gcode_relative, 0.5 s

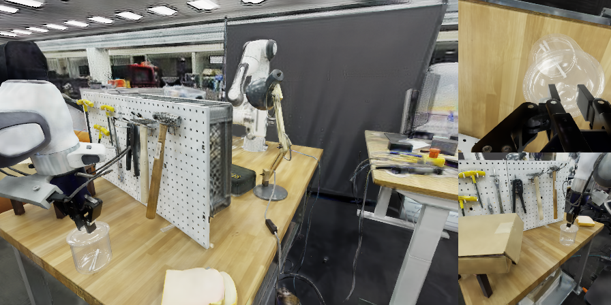R 397 70 119, 14 3 -99, -18 98 0, 25. Camera 149 -464 469, 84 46 -30, 49 -87 2

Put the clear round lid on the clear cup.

G91 G1 X-0.1 Y0.3 Z-0.1 A0.0 B-0.2 C0.0 S44.7
